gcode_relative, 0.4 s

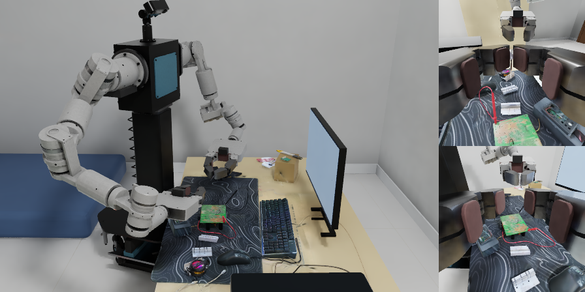R 365 -359 259, -3 98 -19, 100 2 -4, 40. L 379 -202 256, 5 -99 -15, -100 -5 -3, 13. Camera 940 -1678 962, -32 88 -34, 94 34 0

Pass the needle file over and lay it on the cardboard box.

T1 G91 G1 X0.0 Y0.0 Z0.0 A0.0 B0.0 C0.0 S40.1
T2 G91 G1 X6.5 Y72.0 Z-7.7 A-0.6 B0.0 C2.6 S12.5
